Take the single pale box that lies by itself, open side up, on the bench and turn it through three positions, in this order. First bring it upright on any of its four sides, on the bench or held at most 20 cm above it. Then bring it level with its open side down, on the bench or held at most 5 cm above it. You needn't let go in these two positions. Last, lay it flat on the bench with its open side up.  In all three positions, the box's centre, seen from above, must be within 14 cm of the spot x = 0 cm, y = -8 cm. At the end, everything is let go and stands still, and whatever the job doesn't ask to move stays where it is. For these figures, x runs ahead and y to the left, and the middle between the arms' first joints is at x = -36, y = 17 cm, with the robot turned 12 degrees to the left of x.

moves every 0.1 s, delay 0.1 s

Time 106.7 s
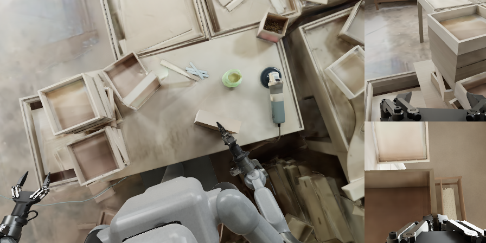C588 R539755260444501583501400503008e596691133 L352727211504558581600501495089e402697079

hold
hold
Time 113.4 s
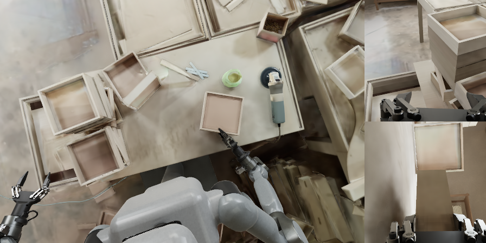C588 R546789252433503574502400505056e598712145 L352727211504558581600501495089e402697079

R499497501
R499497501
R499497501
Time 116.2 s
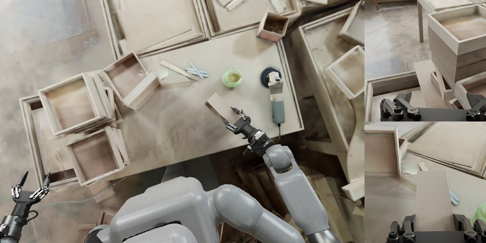C588 R548752272449564558574497568056e607656152 L352727211504558581600501495089e402697079

R503500505485510518490
R500503498486510520490
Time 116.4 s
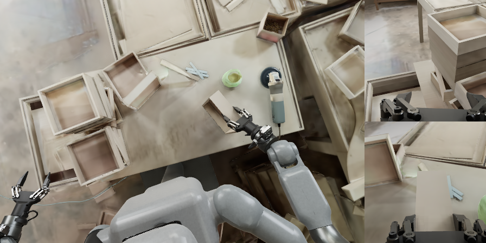C588 R548752272444563553579520559056e609658155 L352727211504558581600501495089e402697079

R500505497487510520490
R499511491486510521490
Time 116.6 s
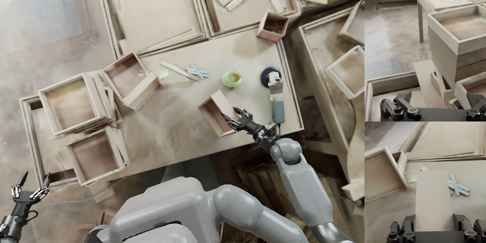C588 R548753272440561553579532552056e610659156 L352727211504558581600501495089e402697079

R498513490488510521490
R498518487488511522490e503516500
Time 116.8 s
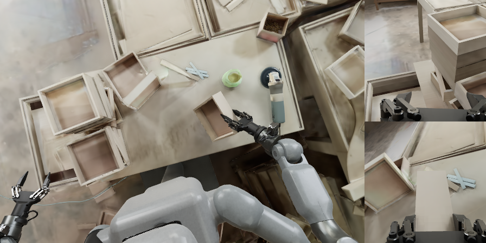C588 R547755270435556552576549543056e611661157 L352727211504558581600501495089e402697079

R497520486489511522490e504519500
R498523486490511523490
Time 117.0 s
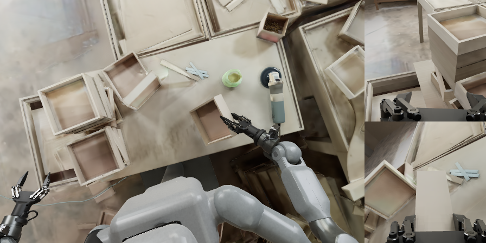C588 R546758267431550552570563532056e612664157 L352727211504558581600501495089e402697079

R498526486491511524490
R500537486492511524490
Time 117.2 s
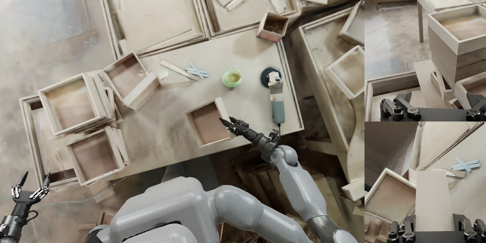C588 R546763264428542555561576522056e613668158 L352727211504558581600501495089e402697079

R501544487492510524490
R503546490494509521490
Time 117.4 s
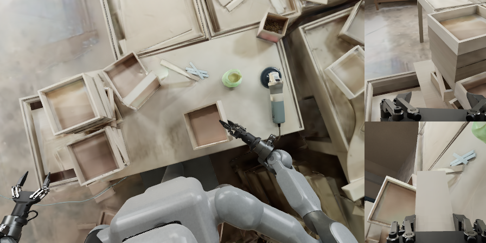C588 R546770261426532559548587512056e614675160 L352727211504558581600501495089e402697079

R503544494496508519490e498557506
R502534497497506515490e494550500
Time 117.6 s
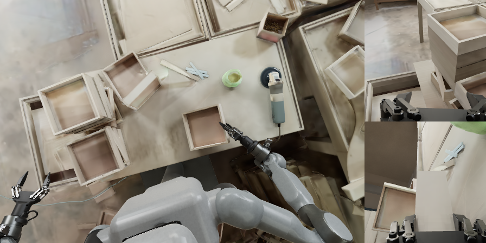C588 R546782258425522563532595504056e615687162 L352727211504558581600501495089e402697079

R503525501499506512490
R503513502500504508490
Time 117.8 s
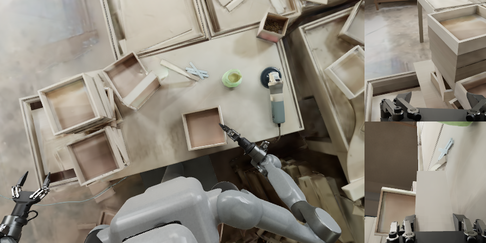C588 R546786258426519565526596502056e614694162 L352727211504558581600501495089e402697079

R502510500500502504490
R501505502495502499514
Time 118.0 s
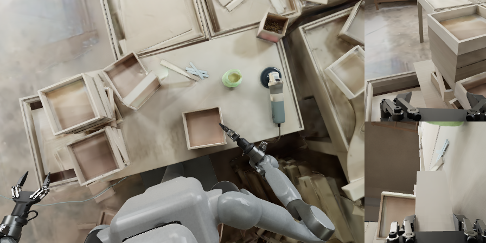C588 R547790258427515566522598501056e613698162 L352727211504558581600501495089e402697079

R500505502489502495513
R499505500486501494517
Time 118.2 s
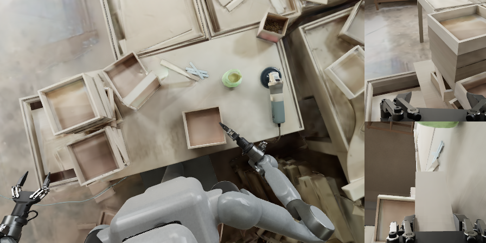C588 R547791259429521567524597495062e613697162 L352727211504558581600501495089e402697079

R499506500485501494509
R500508499486501493505
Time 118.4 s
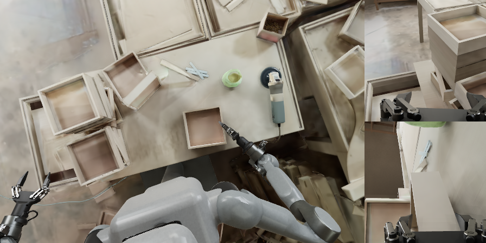C588 R547793259431532565528595484072e615692163 L352727211504558581600501495089e402697079

R501508498487501493500
R504505495490501496500
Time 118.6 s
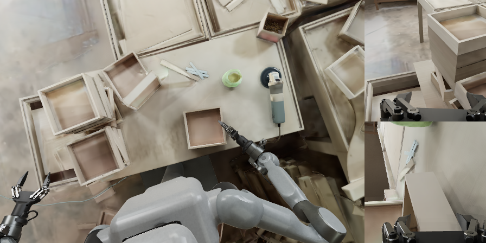C588 R548796259435545561534589471074e616687164 L352727211504558581600501495089e402697079

R505502494494500498500
R511502491497500498500
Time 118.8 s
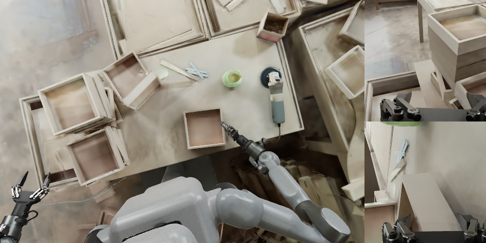C588 R548796258435548560535588468074e616684165 L352727211504558581600501495089e402697079

R513499489e497493490
R517495485500501500511e495489486
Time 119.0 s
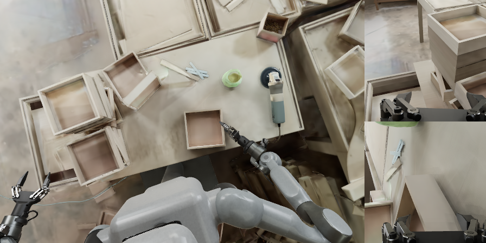C588 R549796257435549558536587467074e616683164 L352727211504558581600501495089e402697079

R522491484500502500511
R523479482499501499507
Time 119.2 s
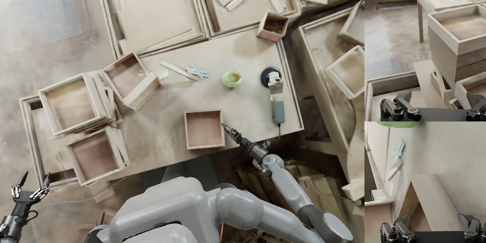C588 R552794254435549559535587467080e615680162 L352727211504558581600501495089e402697079

R523468482
R518462485
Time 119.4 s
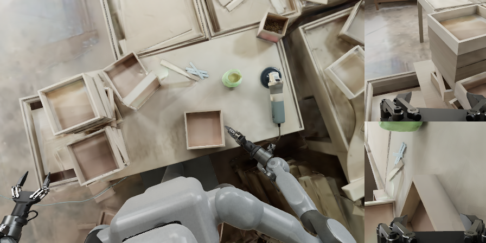C588 R557787250436549559536587466085e613672158 L352727211504558581600501495089e402697079

R515461487
R509476493
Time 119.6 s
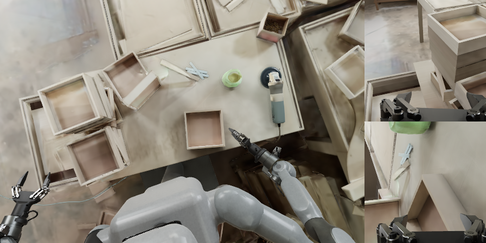C588 R559779248436549558536587466085e611666155 L352727211504558581600501495089e402697079

R506493497e498490501
R502500499
